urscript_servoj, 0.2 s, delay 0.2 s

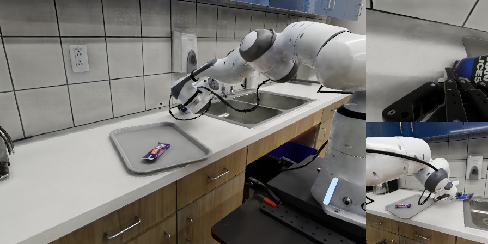R joints -28 79 32 -64 23 201 106, 876 -221 31, 83 -16 -53, -2 -96 27, 0. Camera -122 649 397, 71 -63 -32, -67 -75 0
servoj([-0.4876, 1.3795, 0.5596, -1.1193, 0.4027, 3.5028, 1.8436])
rq_move(254)

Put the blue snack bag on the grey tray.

servoj([-0.4890, 1.3720, 0.5678, -1.1256, 0.4178, 3.5075, 1.8289])
rq_move(255)
